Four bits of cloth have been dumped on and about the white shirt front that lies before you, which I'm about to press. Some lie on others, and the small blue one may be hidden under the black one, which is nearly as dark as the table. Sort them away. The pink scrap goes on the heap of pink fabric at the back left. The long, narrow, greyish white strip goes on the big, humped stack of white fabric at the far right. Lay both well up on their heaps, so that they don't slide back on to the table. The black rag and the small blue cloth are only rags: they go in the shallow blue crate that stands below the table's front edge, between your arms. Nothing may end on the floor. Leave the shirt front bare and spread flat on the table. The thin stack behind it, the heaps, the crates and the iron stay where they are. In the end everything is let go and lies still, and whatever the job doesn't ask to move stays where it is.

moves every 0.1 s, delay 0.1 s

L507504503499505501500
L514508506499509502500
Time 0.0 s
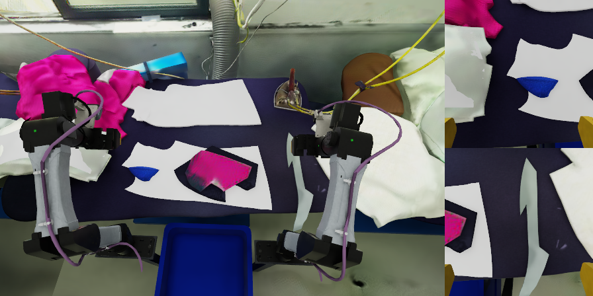C559 R575662349502587549600499497093 L406661355499587550600502499093

L527517511497519505490
L538524516496527507490
L544527520497534509487
L546529523497538510492
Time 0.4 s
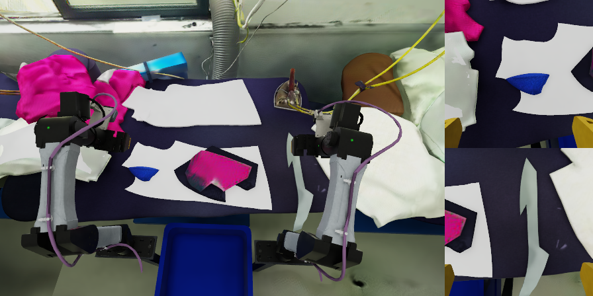C559 R575662349502587549600499497093 L417668357508589544597504475080

L546528524498540511489
L546527524498541511493
L545528523498542511489
L545527522498542511493
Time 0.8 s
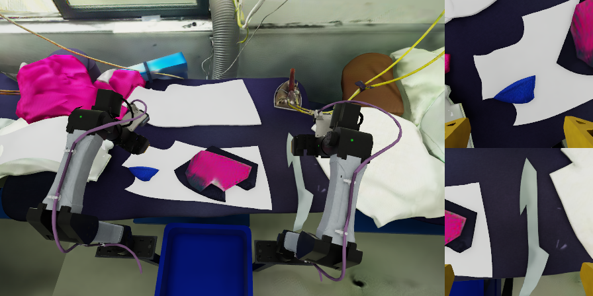C559 R575662349502587549600499497093 L432678363515593534578510438067

L546526521498543510489
L547522522499543509493
L548519523500544508489
L550518522500544508493
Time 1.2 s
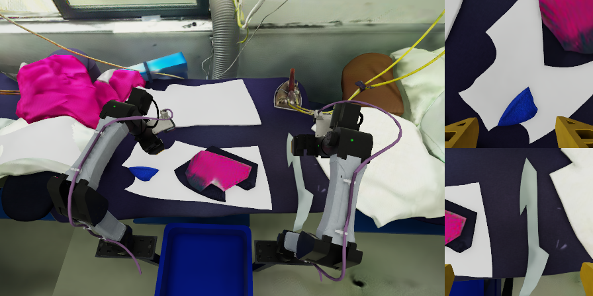C559 R575662349502587549600499497093 L447688369517596521545511411054

L551521520498545508488
L551523518497545508492
L552528516495542508489
L552532513494539509493
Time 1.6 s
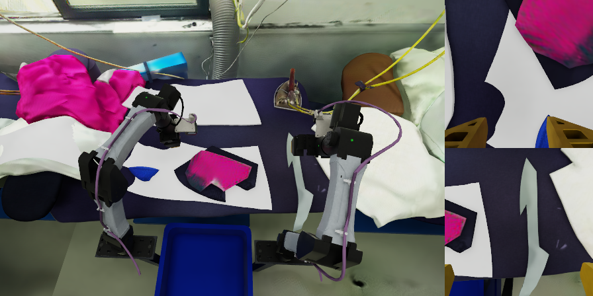C559 R575662349502587549600499497093 L467698380517598513498513401038

L549534509493531508494
L544535506494523508500
L536534503494514506500
L532532503495508505500
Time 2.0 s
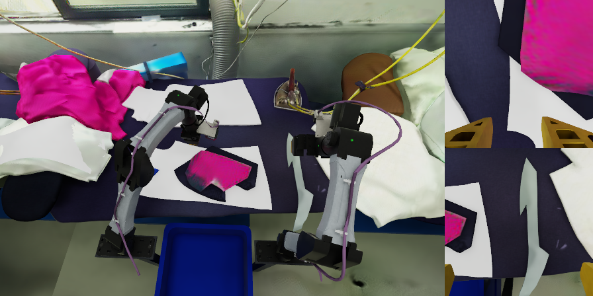C559 R575662349502587549600499497093 L483708385516598507477511403034

L528529502495505505500
L525528501496503505500
L513520495495501505500
L502512490494500505500
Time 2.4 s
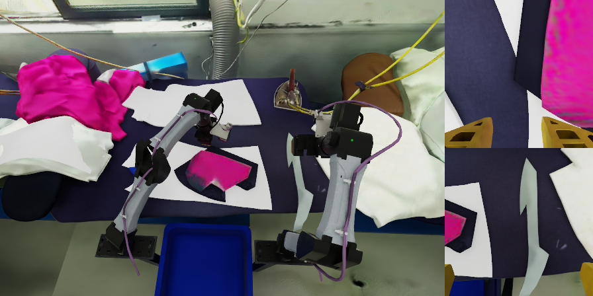C559 R575662349502587549600499497093 L494716389517598507472512405034

L495505488494499505500
L494502490495499504500
L493505490495499505500
L493506490495499505500
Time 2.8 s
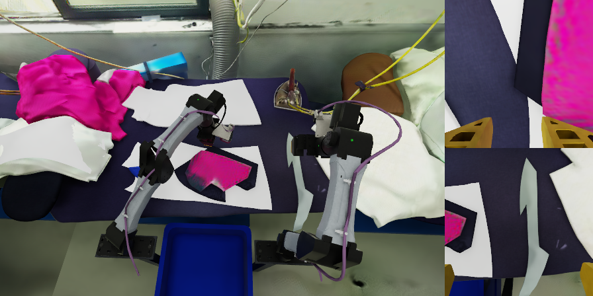C559 R575662349502587549600499497093 L494716389516599506472511405034

L495506491496499504500
L496505493497500503500
L498503496
L499503496
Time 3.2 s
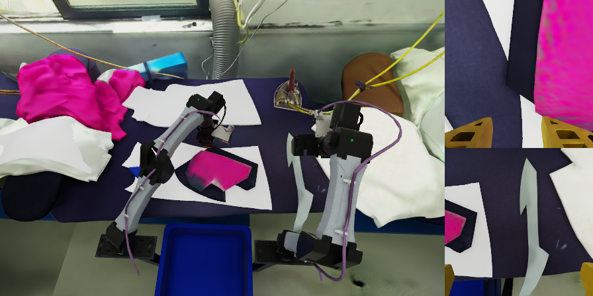C559 R575662349502587549600499497093 L492717387513599504472507404034

L500502497
L501502499
L500502499
L500502500
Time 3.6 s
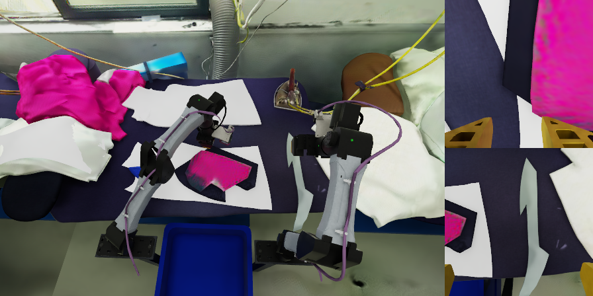C559 R575662349502587549600499497093 L492717386513599503472506404034

hold
hold
L501511497
L501520493500502500500
L503525492502503498500
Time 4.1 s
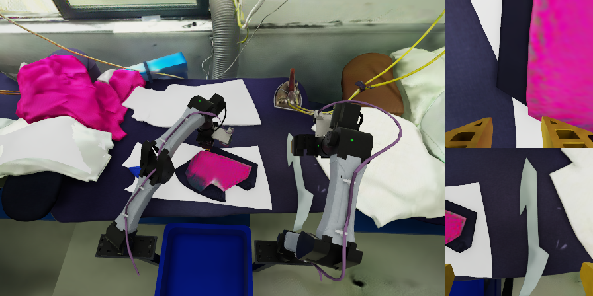C559 R575662349502587549600499497093 L489728381505600493471494404034

L512511500509504493500
L517496510513503490500
L518495514513503490500
L517501514511503491500
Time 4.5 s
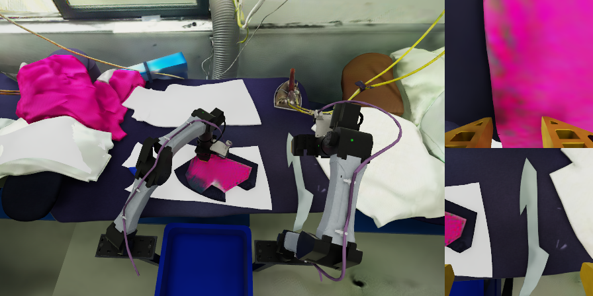C559 R575662350502587549600499497093 L489733378506600494470496405034

L515506513509502492500
L514507513508502493500
L514509513507502494500
L514509513507502494500
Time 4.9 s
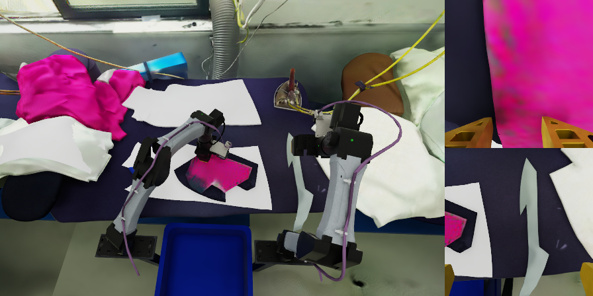C559 R575662350502587549600499497093 L489734378507600496470498405034

L514509513507502494500
L514509513507502494500
L514509513506502494500
L514509513506502495500
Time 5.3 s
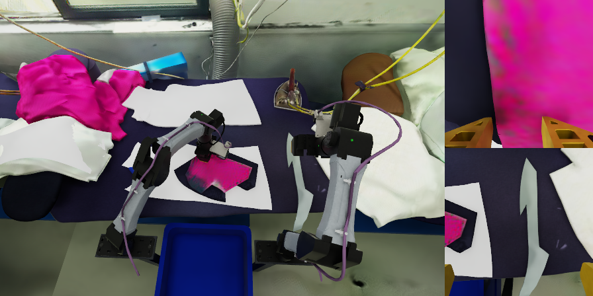C559 R575662350502587549600499497093 L489734378507600496470499405034

L514510513506502495500
L514510513506502495500
L514510513506502495500
L514510513506502494465
L514510513506502495465
L512512509504502496484
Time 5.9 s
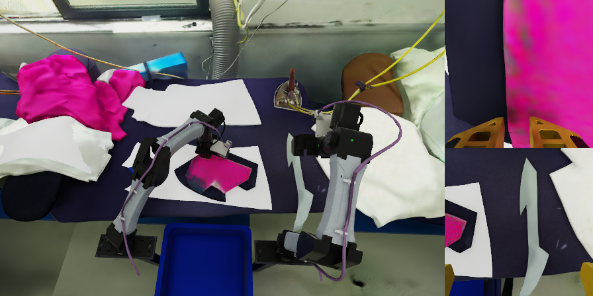C559 R575662350502587549600499497093 L490734381509600500470503405009

L509512504502502497491
L508511504502502497491
L508510504502502497491
L508508504502502497491
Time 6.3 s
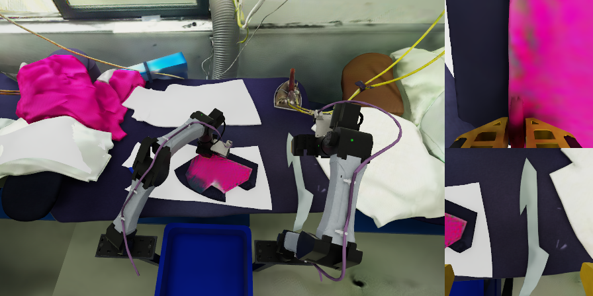C559 R575662350502587549600499497093 L490734381510600501470503405009

L508506504502502497492
L508498504502502497491
L508491504502502497491
L508480504502502497491
L508470504501502497491
L507458503501502496491
L502448499499502496492
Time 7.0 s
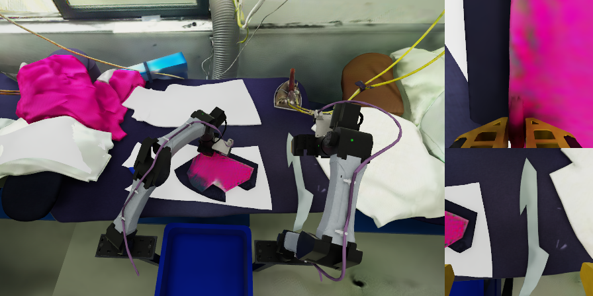C559 R575662350502587549600499497093 L493731383512599503469507405009

L498446495498501496492
L497449493497501496492
L495465491496501498492
L494477491495501499492
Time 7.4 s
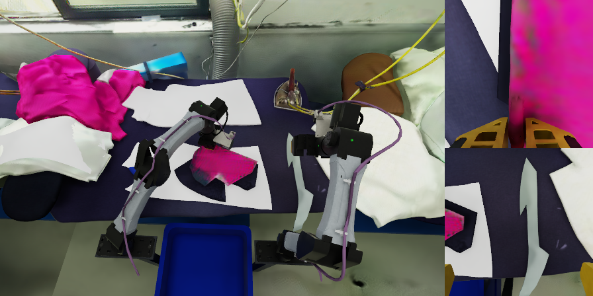C559 R575662350502587549600499497093 L495718384515599505468510406009

L494485491495501499492
L495487493496500498492
L497485495498500498492
L498483496499500497492
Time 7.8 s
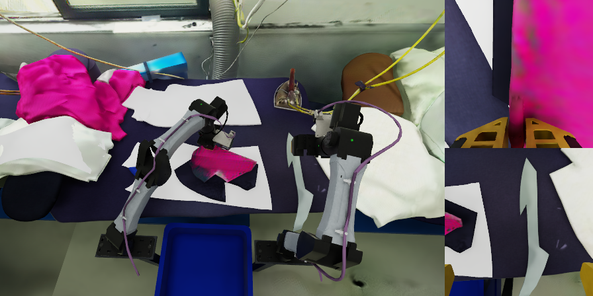C559 R575662350502587549600499497093 L494719382513599502468506405009

L498484497
L499486499
L498487501
L498487502
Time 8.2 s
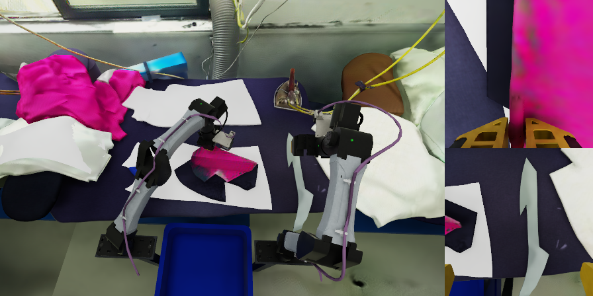C559 R575662350502587549600499497093 L494718381514599499467504406009

L498489503
L499490503
L500491502
L500494501
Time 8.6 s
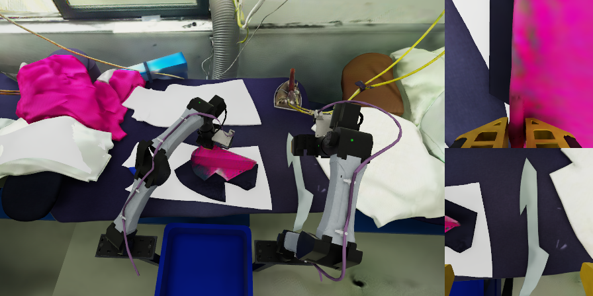C559 R575662350502587549600499497093 L493716381515599500468505405009

L500497500
hold
L500502500
L500504500
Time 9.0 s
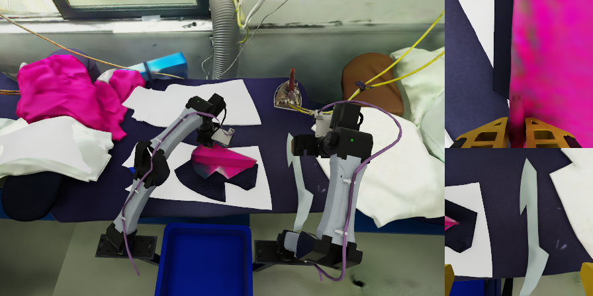C559 R575662350502587549600499497093 L493714382516599502468507406009

L500504500
L500504500
L500504500
L500504500
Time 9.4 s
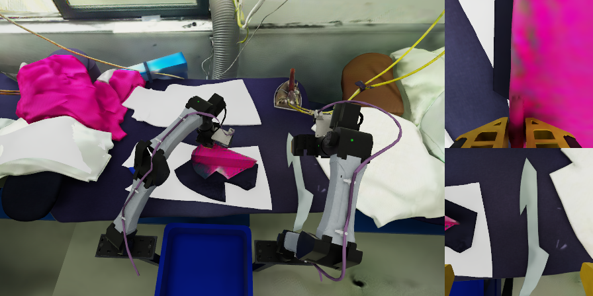C559 R575662350502587549600499497093 L493714382516599502468507406009

L500504500
L500504500
L500504500
L500503500
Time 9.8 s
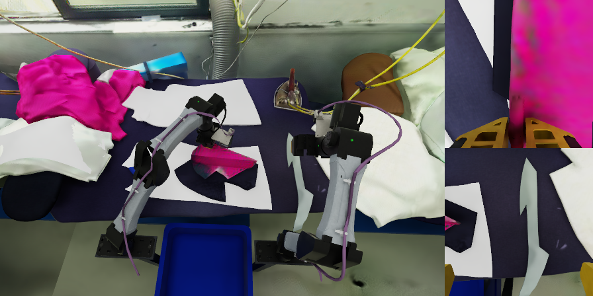C559 R575662350502587549600499497093 L493714381516599501468506406009

L500502501
L501502501
L501501501
L501502501
L494492503502497499492
L488482506504494497492
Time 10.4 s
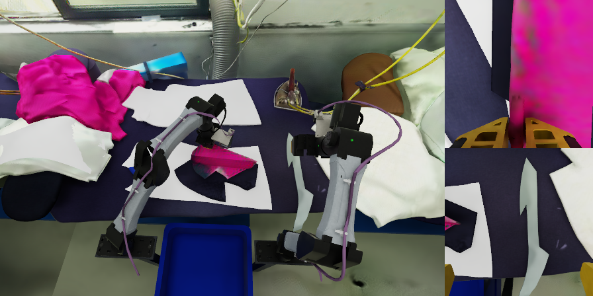C559 R575662350502587549600499497093 L493715381515599501468506405009

L475460510509487494492
L466437517514481490492
L459419522519476488492
L457414524521474487492
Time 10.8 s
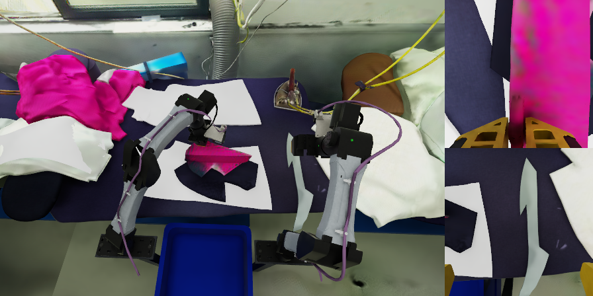C559 R575662350502587549600499497093 L483702383520597510482514403008

L453422524520473487492
L449431524518472488492
L442439527517471487492
L437442529518470486492
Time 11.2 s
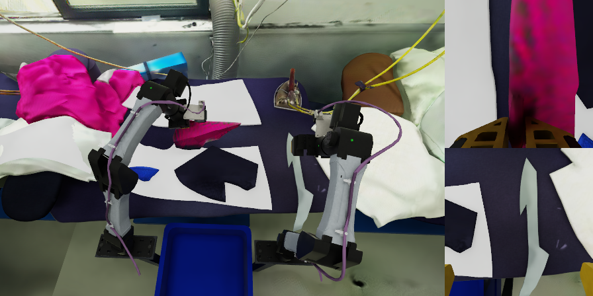C559 R575662350502587549600499497093 L466678389527590534511532406008

L432448530518470484492
L431450531520471482492
L430455533521473479492
L431458534522474478492
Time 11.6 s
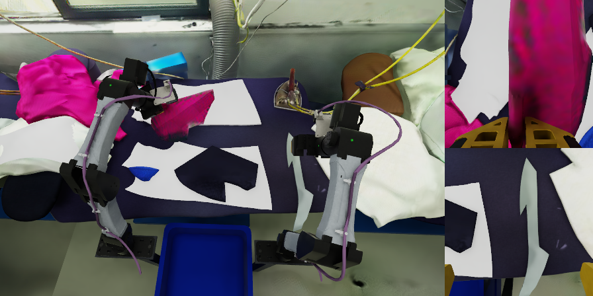C559 R575662350502587549600499497093 L440666396524581554545540420008

L431458537523475477492
L432457538524475476492
L431455538526475476492
L430454537526475476492
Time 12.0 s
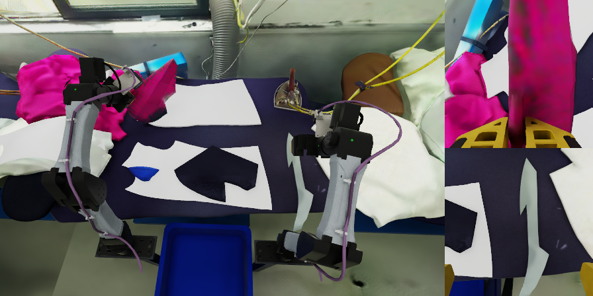C559 R575662350502587549600499497093 L411660406517565574577538449008

L429451536527475477492
L428449536528475477492
L426453538527475478492
L423458541526475478492
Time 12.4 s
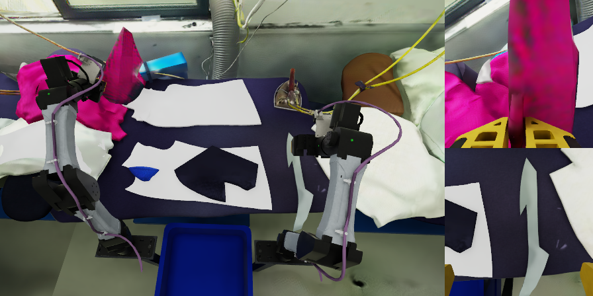C559 R575662350502587549600499497093 L386651413504547588594527481008

L419459542525475479492
L417456539525476481492
L415460530523479487492
L413469521521482493492
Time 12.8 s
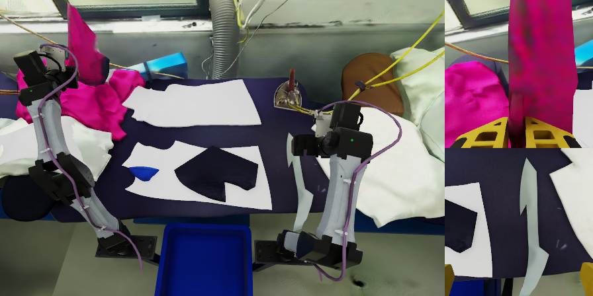C559 R575662350502587549600499497093 L363645423490535593599512506008

L413488510515487502492
L414502503510492510492
L420514498507497513492
L425518496506501515492
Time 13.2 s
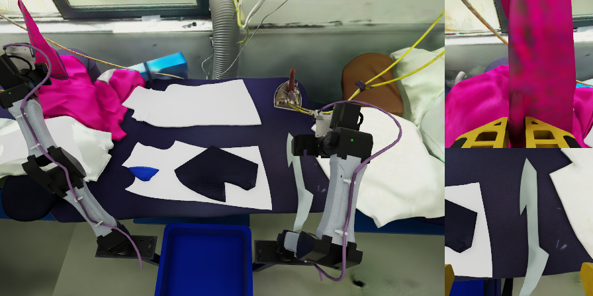C559 R575662350502587549600499497093 L334650422476530593597511521008

L436524496508503509492
L443527498510504503492
L453532500511504496492
L458542502510504489492
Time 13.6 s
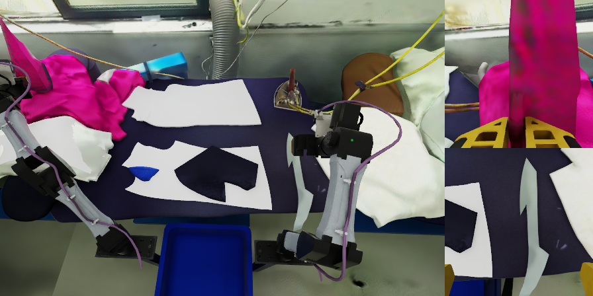C559 R575662350502587549600499497093 L314660417475526593597512522008

L469551504504503488492
L477560505499503488492
L487561507494503491492
L492558507492503494492
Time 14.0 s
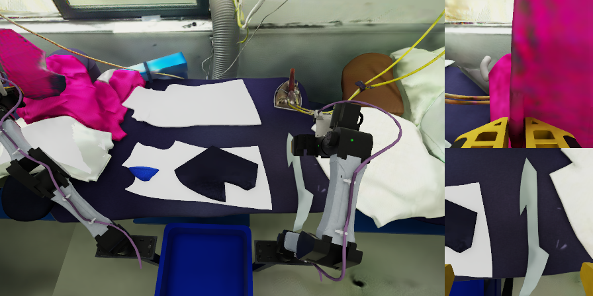C559 R575662350502587549600499497093 L306671417479525595598501521008

L493544505493501497492
L493541503493500497492
L493540503493500497492
L493540503493500497492
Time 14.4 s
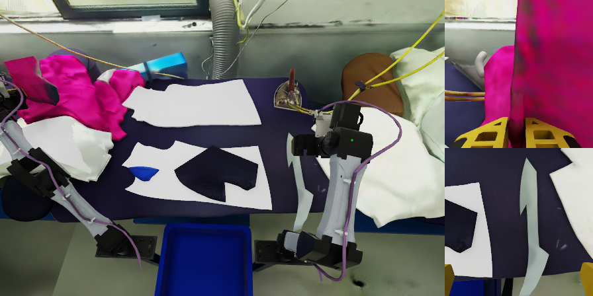C559 R575662350502587549600499497093 L306672418480525595598501520008

L493540503493500497492
L494540502493500497492
L494539501493500497492
L495534500494499496492
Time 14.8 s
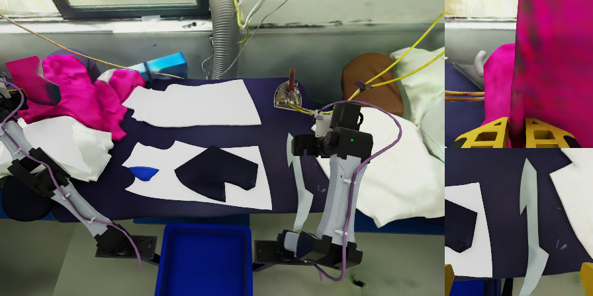C559 R575662350502587549600499497093 L306678418482528594598501519008

L497516499497499498492
L498512500497499498492
L499511500498499498492
L499510500
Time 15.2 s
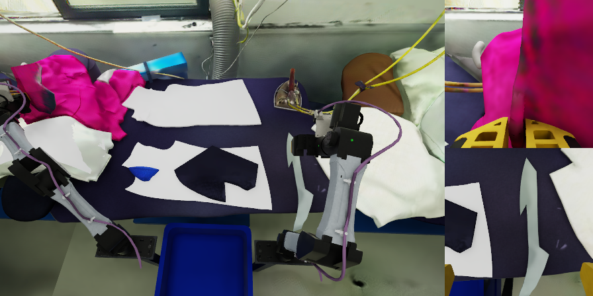C559 R575662350502587549600499497093 L305679418482529594598501519008

L500509500
L499509500
L499509500
L500509500
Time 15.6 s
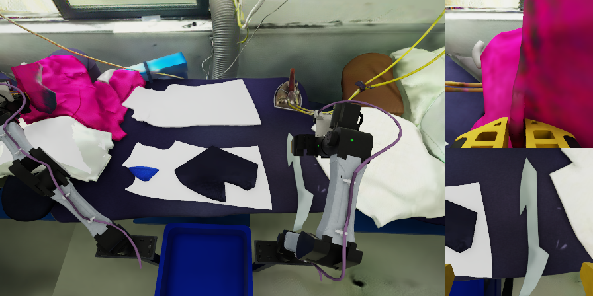C559 R575662350502587549600499497093 L305680418482529594598501519008

L500508500
L500508500
L500508500
L500508500
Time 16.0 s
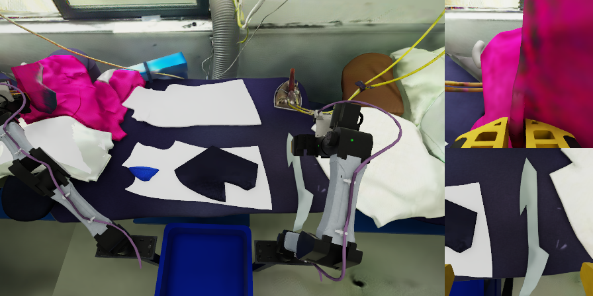C559 R575662350502587549600499497093 L305680418482529594598501519008

L500508499
L500508500
L500508500
L500507499
